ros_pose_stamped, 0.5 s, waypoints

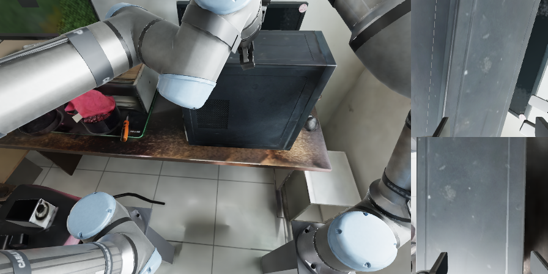R 502 -73 459, -30 10 -95, 95 3 -30, 88. L 387 -43 467, 74 -17 -65, 68 19 71, 88. Camera -111 -1 748, 57 9 -82, 10 -99 -4
right_pose: {position: {x: 0.5019, y: -0.0727, z: 0.4589}, orientation: {x: -0.694, y: -0.702, z: 0.071, w: 0.144}}
right_gripper: {position: 0.0876}
left_pose: {position: {x: 0.3873, y: -0.0428, z: 0.4673}, orientation: {x: 0.605, y: 0.679, z: 0.198, w: 0.366}}
left_gripper: {position: 0.0876}

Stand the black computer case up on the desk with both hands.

right_pose: {position: {x: 0.5023, y: -0.0662, z: 0.4545}, orientation: {x: -0.694, y: -0.701, z: 0.071, w: 0.146}}
left_pose: {position: {x: 0.3900, y: -0.0497, z: 0.4680}, orientation: {x: 0.603, y: 0.678, z: 0.199, w: 0.370}}
